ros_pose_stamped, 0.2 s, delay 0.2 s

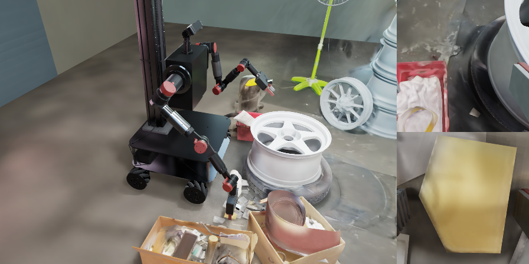R 442 -359 17, 1 1 -100, 1 -100 -1, 67. L 542 400 499, 73 1 -69, 2 -100 1, 70. Base. Camera 630 -1594 1467, -25 79 -56, 95 31 0
right_pose: {position: {x: 0.4423, y: -0.3593, z: 0.0171}, orientation: {x: -1.000, y: -0.005, z: -0.006, w: 0.004}}
right_gripper: {position: 0.0666}
left_pose: {position: {x: 0.5416, y: 0.4004, z: 0.4986}, orientation: {x: -0.918, y: -0.014, z: -0.396, w: 0.000}}
left_gripper: {position: 0.0700}
base: {forward: 0.0000, left: 0.0000, turn_left: 0.000}

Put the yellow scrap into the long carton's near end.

right_pose: {position: {x: 0.4423, y: -0.3613, z: 0.0138}, orientation: {x: -1.000, y: -0.005, z: -0.006, w: 0.003}}
right_gripper: {position: 0.0290}
left_pose: {position: {x: 0.5415, y: 0.4004, z: 0.4997}, orientation: {x: -0.918, y: -0.013, z: -0.396, w: 0.000}}
base: {forward: -0.0001, left: 0.0000, turn_left: 0.000}
